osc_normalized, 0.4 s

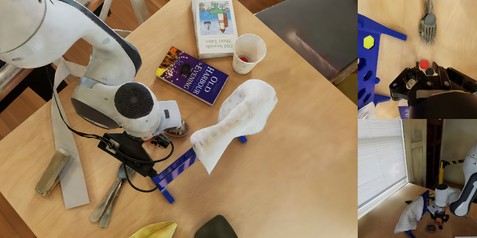R 499 46 15, -1 -1 -100, -99 -15 1, 50. Camera 687 -45 941, -16 20 -97, 77 64 0

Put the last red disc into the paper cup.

[0.003, 0.004, 0.000, 0.000, 0.000, 0.000, -0.14]
